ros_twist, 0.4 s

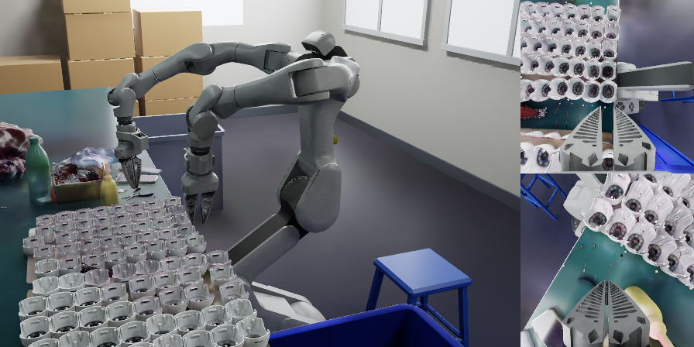R 302 -385 67, -4 8 -100, 86 52 0, 3. L 191 149 138, 1 -23 -97, -100 -6 1, 24. Base. Camera 549 1662 847, -32 -88 -34, -94 35 0

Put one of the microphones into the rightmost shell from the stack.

right_twist: {linear: {x: -0.004, y: -0.009, z: -0.001}, angular: {x: -0.02, y: 0.01, z: 0.00}}
right_gripper: {position: 0.000}
left_twist: {linear: {x: 0.009, y: 0.093, z: 0.016}, angular: {x: -0.03, y: 0.01, z: 0.03}}
left_gripper: {position: 0.024}
cmd_vel: {linear: {x: 0.000, y: 0.000}, angular: {z: 0.000}}
